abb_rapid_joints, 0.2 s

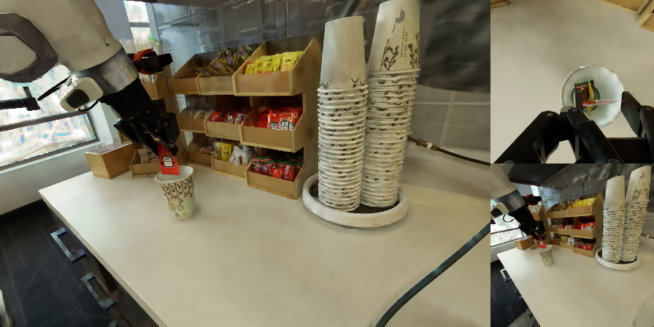R joints -38 -33 31 -154 48 142 117, 459 -29 178, 41 15 -90, 38 -93 2, 45. Camera 206 -510 342, 67 63 -39, 65 -75 -11
MoveAbsJ [-37.8,-32.8,31.4,-154.4,47.6,141.7,116.9], vmax, fine, tool0;
g_MoveTo 44.6;

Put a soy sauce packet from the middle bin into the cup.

MoveAbsJ [-44.5,-27.2,38.6,-149.5,36.6,138.3,126.4], vmax, fine, tool0;
g_MoveTo 29.7;
